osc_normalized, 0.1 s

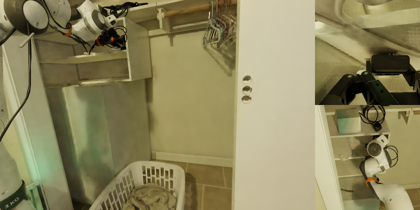R 710 334 1030, 80 24 -54, -28 96 2, 50. Camera 79 -605 859, 68 70 -22, 71 -70 -8

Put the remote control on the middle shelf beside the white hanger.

[0.000, 0.000, 0.000, 0.000, 0.000, 0.000, 0.77]
